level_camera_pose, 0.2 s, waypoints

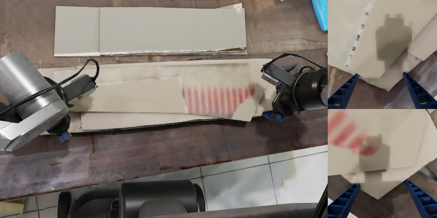R 506 806 156, -3 100 4, 56 -2 83, 88. L -91 807 97, 3 100 3, 61 1 -79, 89. Camera 845, 22 96 15, 97 -23 0
R627702289497600504556498583088 L477702274503600503561501421089

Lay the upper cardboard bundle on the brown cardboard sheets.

R623700290493600504555500584086 L481700275506600504560500420086
